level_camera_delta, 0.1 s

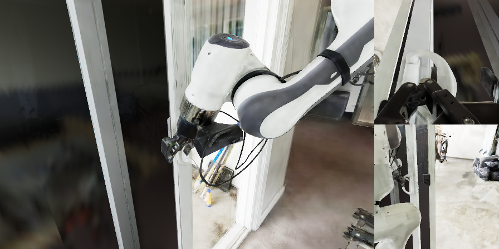R -33 274 470, -32 87 37, -76 0 -65, 56. Camera 539, -1 35 94, 100 2 0

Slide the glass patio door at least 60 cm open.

R541460473500504500499
